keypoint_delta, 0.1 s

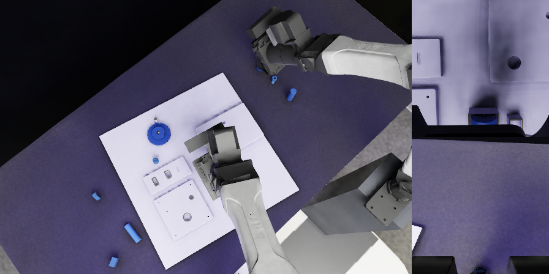R 156 854 476, -45 76 47, 72 0 70, 12. L 46 842 140, -13 95 27, 87 -2 50, 47. Camera 880, 0 95 30, 100 0 0

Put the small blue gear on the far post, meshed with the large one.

R478453489485488496462488483 L502503496505502494497500490
